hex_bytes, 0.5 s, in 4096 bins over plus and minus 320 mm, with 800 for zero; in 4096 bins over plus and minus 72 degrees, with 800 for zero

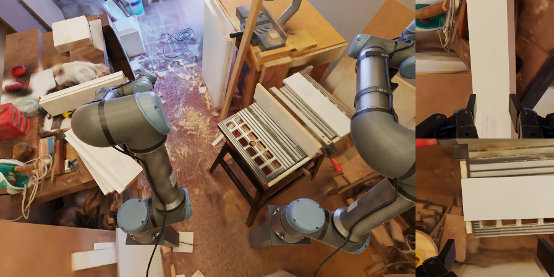R 665 785 646, 0 100 -1, -50 0 87, 87. L -451 941 556, -59 57 -58, 41 82 40, 37. Camera 1063, -1 88 48, 100 1 0

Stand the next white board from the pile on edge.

8008008008008008000108018B8872A187A87E3907
